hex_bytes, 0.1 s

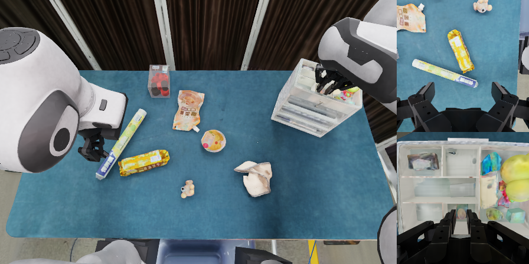R 401 616 390, 0 100 0, 92 0 -38, 18. L -226 536 197, -1 100 1, -11 1 -99, 85. Camera 861, 0 93 37, 100 0 0

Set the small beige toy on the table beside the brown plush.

7FA7F87FB800800800C8B800800800800800800001
